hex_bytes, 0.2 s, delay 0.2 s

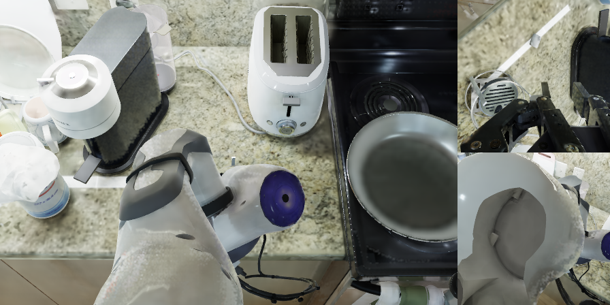R -60 830 391, -37 84 40, -70 -54 47, 31. Camera 1047, 0 87 50, 100 0 0

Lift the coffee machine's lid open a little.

85893F81480B8C58DAA3E
